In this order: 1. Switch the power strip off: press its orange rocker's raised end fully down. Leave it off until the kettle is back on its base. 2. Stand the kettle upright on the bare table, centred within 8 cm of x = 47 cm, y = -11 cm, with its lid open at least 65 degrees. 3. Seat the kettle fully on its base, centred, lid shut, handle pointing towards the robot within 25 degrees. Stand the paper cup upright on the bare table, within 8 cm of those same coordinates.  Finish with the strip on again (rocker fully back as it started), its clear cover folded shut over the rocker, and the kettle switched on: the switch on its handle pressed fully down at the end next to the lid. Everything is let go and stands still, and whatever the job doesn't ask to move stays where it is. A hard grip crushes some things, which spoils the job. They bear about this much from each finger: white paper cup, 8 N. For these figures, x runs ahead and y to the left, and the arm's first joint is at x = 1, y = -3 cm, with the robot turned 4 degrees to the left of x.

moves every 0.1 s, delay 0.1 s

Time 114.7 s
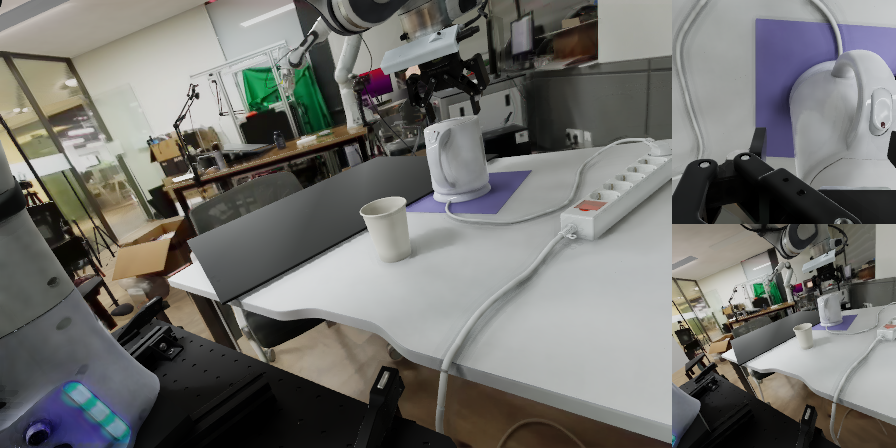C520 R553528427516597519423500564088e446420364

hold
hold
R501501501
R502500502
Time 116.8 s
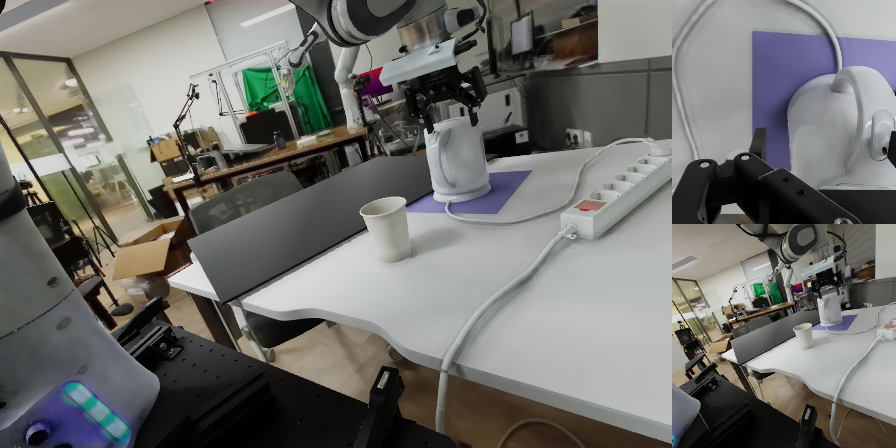C520 R552534426515597517423501564088e446421366

R505510504
R505508504503501499500
R505506504503501499500
R505506503503501499500
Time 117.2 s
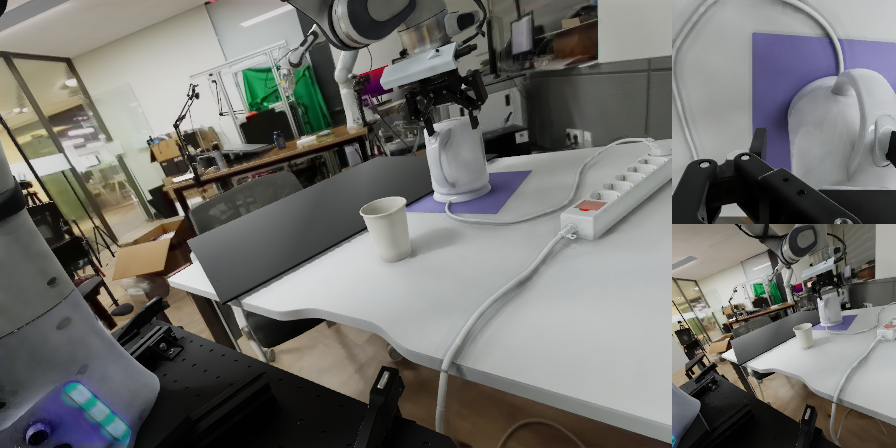C520 R552535426516597517423501564088e446422366

R505506503
R504506502
R503505501
R502505500
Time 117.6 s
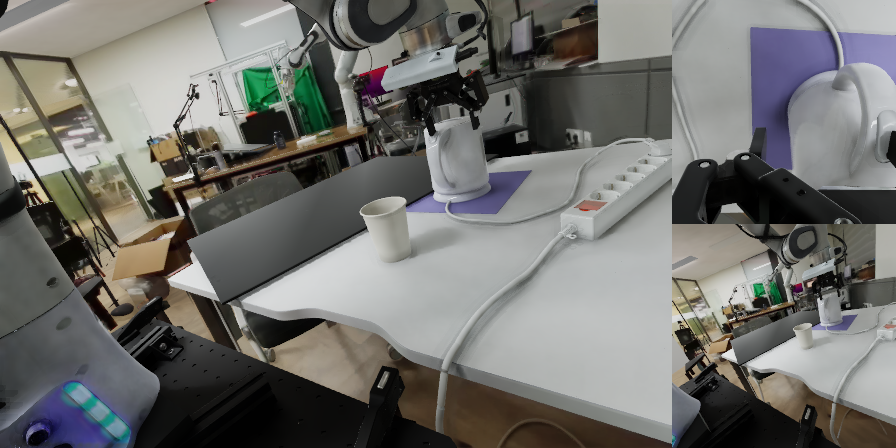C520 R553535427517597520424500565088e447422366

R501504500
R501503500
R500503500
R500503500
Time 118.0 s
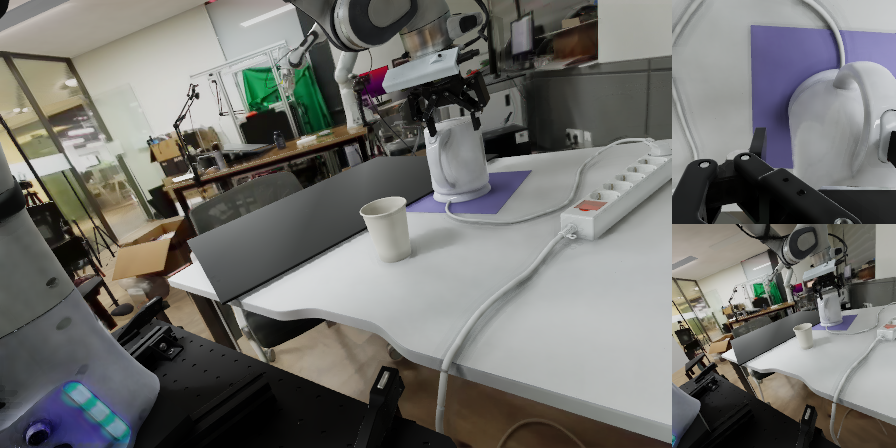C520 R553536427517597520424500565088e447422366

R500503500
R500503500
R500503500
R500503500
R500503500
R500503500
R500503500
R500500500
R500497500
R499489498
R498481497
R495468493
R490455488
R485446486
R478443483
R476451483500501503500
